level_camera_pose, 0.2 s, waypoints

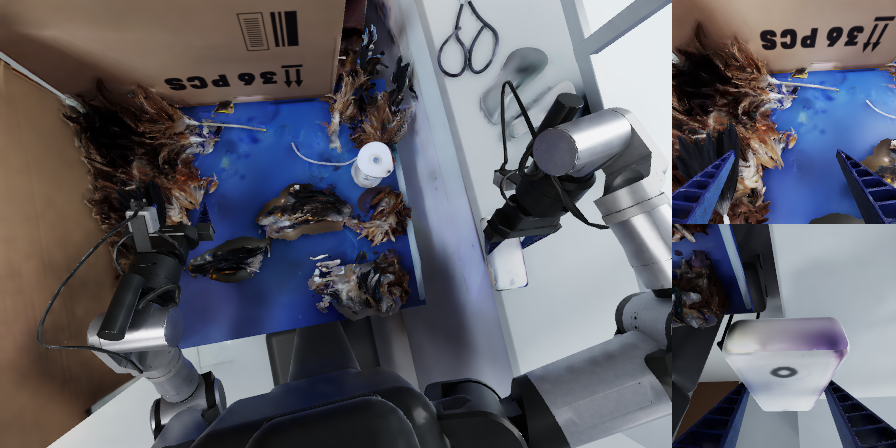R 404 651 10, 6 89 -46, 99 0 14, 71. L -282 725 101, -2 56 83, 100 -2 4, 103. Camera 919, 8 99 9, 100 -8 0
R601663253506589454599500514071 L429681275498556583600498504103

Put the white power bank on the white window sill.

R609663253509588454598501520030
